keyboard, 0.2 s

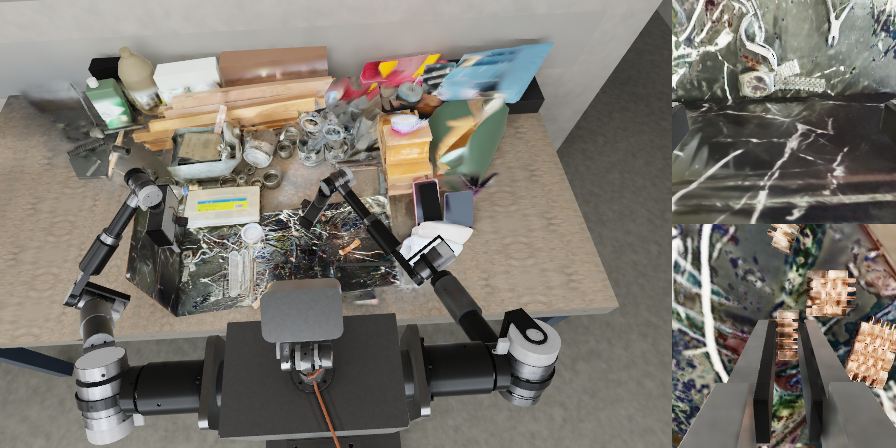R -113 1244 727, -22 95 21, 51 -7 86, 8. L -505 1073 566, -1 100 -2, 10 -2 -100, 82. Camera 1272, -2 87 49, 100 2 0

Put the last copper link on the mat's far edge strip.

R> d1 f4 w1 x8
